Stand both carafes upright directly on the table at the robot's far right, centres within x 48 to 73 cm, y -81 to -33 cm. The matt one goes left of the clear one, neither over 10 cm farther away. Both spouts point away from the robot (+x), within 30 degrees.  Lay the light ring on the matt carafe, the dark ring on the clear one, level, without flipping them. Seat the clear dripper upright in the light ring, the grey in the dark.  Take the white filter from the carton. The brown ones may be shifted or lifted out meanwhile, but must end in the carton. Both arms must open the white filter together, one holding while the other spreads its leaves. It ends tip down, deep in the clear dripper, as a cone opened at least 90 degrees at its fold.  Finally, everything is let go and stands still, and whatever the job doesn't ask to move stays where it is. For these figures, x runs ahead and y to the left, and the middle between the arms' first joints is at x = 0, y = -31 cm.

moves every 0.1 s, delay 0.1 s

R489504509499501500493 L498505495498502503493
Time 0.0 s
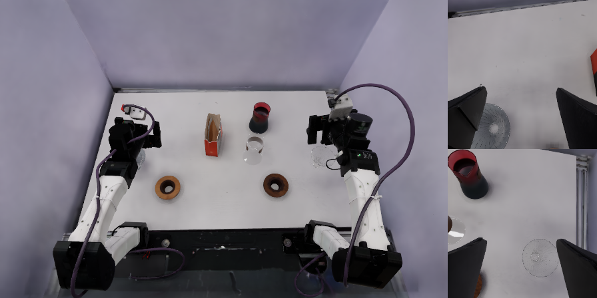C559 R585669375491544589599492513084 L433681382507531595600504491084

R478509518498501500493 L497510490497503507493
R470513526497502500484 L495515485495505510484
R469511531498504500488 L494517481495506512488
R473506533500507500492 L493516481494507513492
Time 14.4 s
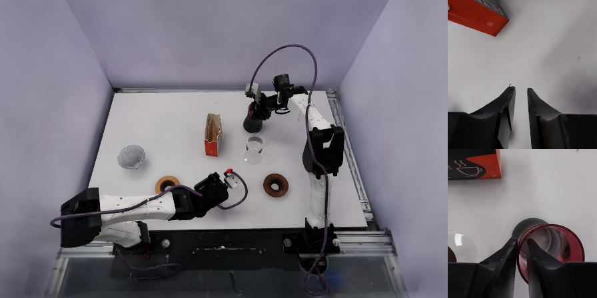C559 R530704415427564524524492597025 L487712343526557578564551442017

R502508497497500499500 L463492515504488497500
R501508496497500499500 L464491515505488497505
R502508497497500499500 L462493515504488498505
R501508496497500499500 L453495517504487498500
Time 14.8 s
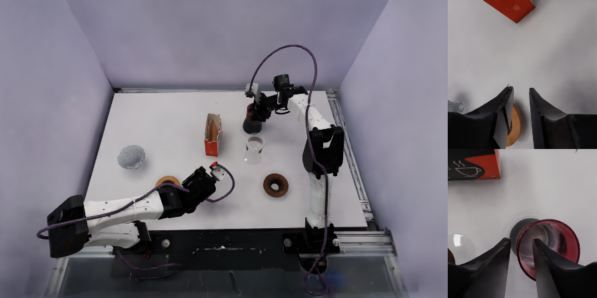C559 R530705415427564524524492597026 L476711348518554582572549452021

R501506497 L462494514504489498500
R503500497 L464494513504491499500
R505493498 L464495514504491499500
R507487499 L457496516504489499500
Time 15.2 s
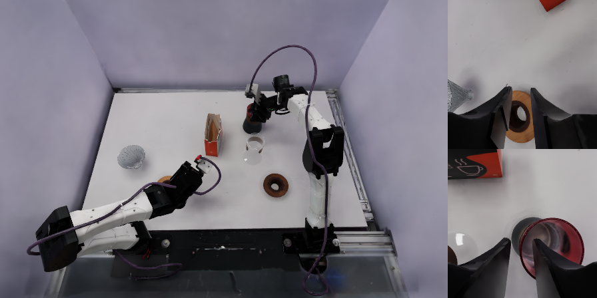C559 R530706414427565522524494597026 L463709352508551586579549463021

R505485501 L468495514504492498500
R507482503 L472494513504494497507
R508480503 L471494515504494497507
R508477503 L462494517505492497505
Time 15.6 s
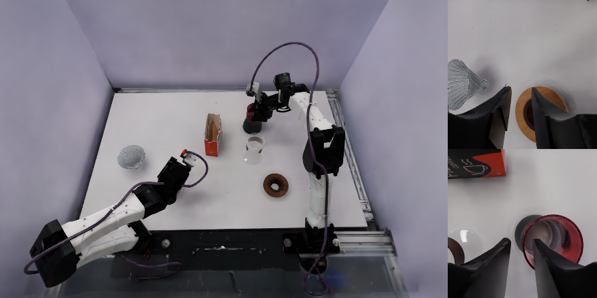C559 R531701413428566522524495597026 L451709356498549587583549474028

R507482503 L472493514505494497500
R506483502501500500500 L475493514505496497500
R507482501500501500500 L474493516505496497500
R508477502500502500500 L466493518506493496500
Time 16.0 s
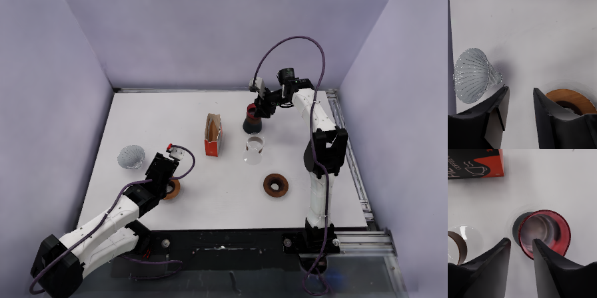C559 R533696413428566522525494597026 L439708360489547587586549484028

R507482503 L476492515505495497500
R503490503500509501500 L482491514506498497500
R500499502499514501500 L484491514506499498500
R499500502499515501500 L486492513506499498500
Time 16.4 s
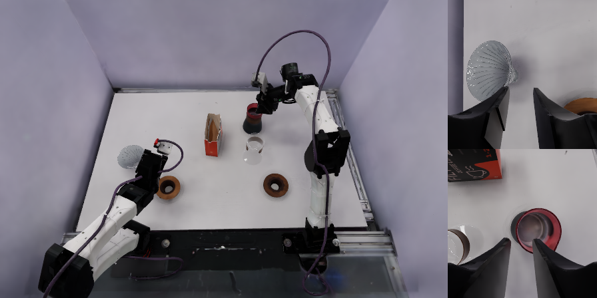C559 R535695413429567524530497595026 L430708363482546587588547493028

R497486508504519501500 L491493510505500499500
R493477511508522502500 L501494508504503499500
R491478510508525502500 L504494506504503499500
R490479512508528503500 L503495505503502499500
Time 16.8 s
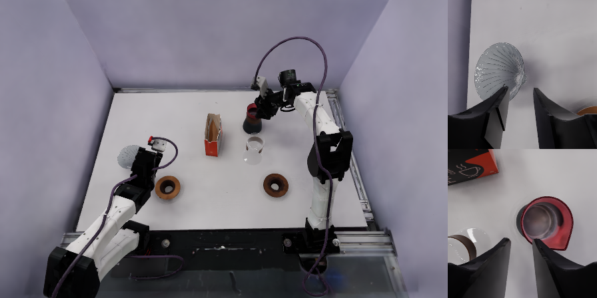C559 R534696411436568535546499589026 L427707364480544587588547497028

R492480516508529503500 L503495505503502499500
R494482516508530503500 L502495505503502499500
R495482516507531503505 L502495504503502499500
R495482515508532503505 L501496503
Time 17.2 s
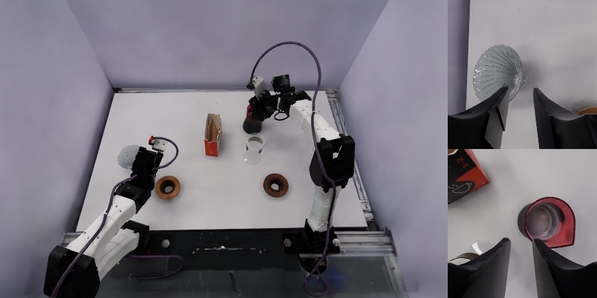C559 R532697411447568550566497575027 L427706365481543588588547496028

R495480515508532503505 L500498501
R496480514508532503500
R497479514509532503500
R499480513509532503500
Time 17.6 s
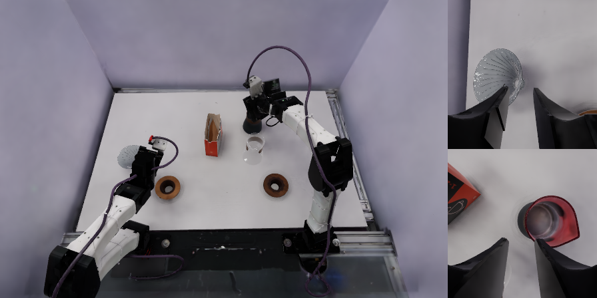C559 R529696412462568562583496555031 L427706366482542589588546496028

R500481511509532503500
R500480511509533503500
R500481511509532503500
R500481511509532503500
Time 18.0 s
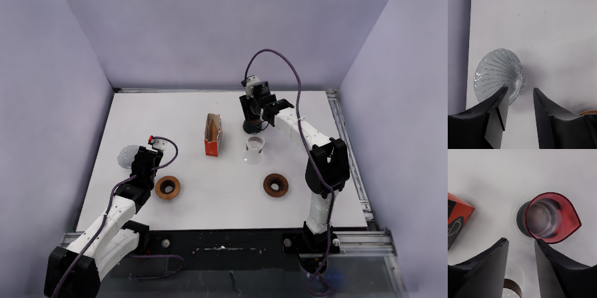C559 R527696412480567571595494532031 L427706366482542589589546496028

R500482512508528503500
R501484512507525502500
R503491511505518501500
R504496509504513500500
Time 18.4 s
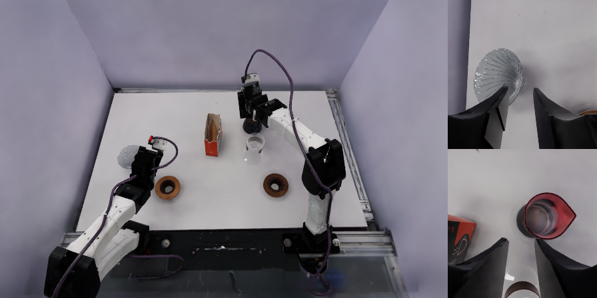C559 R526692413494563577599495512031 L427706365482542589589546496028

R504497508503508500500
R502494508504506500500
R500494508504505500500
R500494508504504500500
